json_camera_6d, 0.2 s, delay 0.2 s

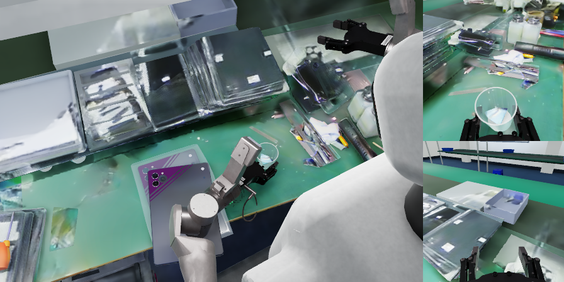R 284 -258 848, -74 -39 55, 65 -65 40, 64. L 137 47 909, 65 -40 65, 72 59 -37, 48. Camera 846, 0 -52 -85
{"right": {"position": [0.284, -0.258, 0.848], "rotation": [-0.198, -0.655, -0.729, 0.648, -0.646, 0.404], "gripper": 0.064}, "left": {"position": [0.137, 0.047, 0.909], "rotation": [0.234, -0.703, -0.671, 0.721, 0.589, -0.366], "gripper": 0.048}}

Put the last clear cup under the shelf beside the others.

{"right": {"position": [0.245, -0.206, 0.862], "rotation": [-0.260, -0.625, -0.736, 0.492, -0.742, 0.455], "gripper": 0.055}, "left": {"position": [0.073, 0.052, 0.905], "rotation": [0.183, -0.734, -0.654, 0.842, 0.461, -0.280], "gripper": 0.047}}
